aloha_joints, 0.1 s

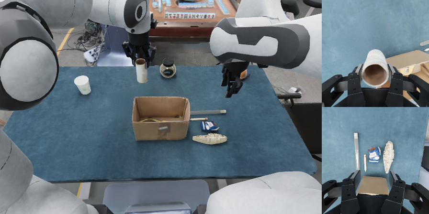R joints 13 -26 -15 -145 -9 119 48, 400 -273 284, 0 -2 -100, -100 -2 0, 51. L joints -21 6 1 -112 0 118 -49, 544 51 282, 0 0 -100, -28 -96 0, 43. Camera -85 -18 779, 62 -2 -78, -1 -100 2
[-0.361, 0.105, 0.009, -1.952, -0.001, 2.051, -0.850, 0.51, 0.226, -0.457, -0.255, -2.531, -0.152, 2.077, 0.841, 0.60]

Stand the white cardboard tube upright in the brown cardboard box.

[-0.374, 0.054, -0.001, -2.017, 0.001, 2.071, -0.876, 0.51, 0.226, -0.457, -0.255, -2.531, -0.152, 2.077, 0.841, 0.60]
